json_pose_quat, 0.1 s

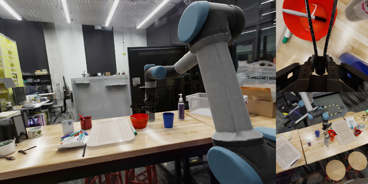R 605 -103 141, -1 1 -100, 4 -100 -1, 21. Camera -25 535 382, 76 -63 -13, -64 -76 -6
{"arm": {"position": [0.605, -0.103, 0.141], "rotation": [0.004, -1.000, -0.018, 0.006], "gripper": 0.021}}

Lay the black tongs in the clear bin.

{"arm": {"position": [0.606, -0.104, 0.144], "rotation": [0.002, -1.000, -0.018, 0.003], "gripper": 0.000}}
